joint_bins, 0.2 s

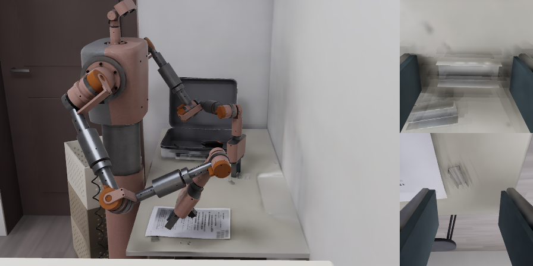R joints 129 -57 -105 -83 49 145 16, 283 -465 80, -53 0 -85, 1 -100 -1, 32. L joints -125 -98 148 -75 -26 100 138, 484 97 12, 0 0 -100, 30 95 0, 49. Camera 518 -1776 879, -10 93 -34, 99 10 0

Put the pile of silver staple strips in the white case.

128 128 128 128 128 128 128 106 127 128 128 127 127 129 128 144
